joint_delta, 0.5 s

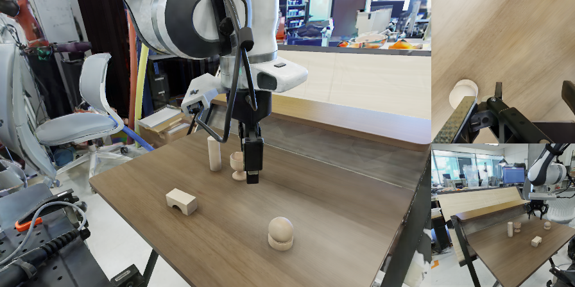R joints -6 36 -3 -110 4 148 31, 624 -94 91, 2 2 -100, 69 72 3, 70. Camera 309 -370 355, 58 69 -44, 74 -67 -7

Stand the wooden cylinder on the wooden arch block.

R570493490533489447581499
